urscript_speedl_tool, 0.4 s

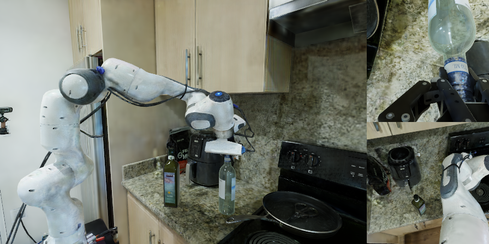R 203 272 804, 23 83 52, -92 0 40, 29. Camera 562, 0 13 99, 100 1 0

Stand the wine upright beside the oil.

speedl(in_tool([0.030, 0.231, -0.030, 0.01, 0.00, 0.01]), a=5)
rq_move(254)
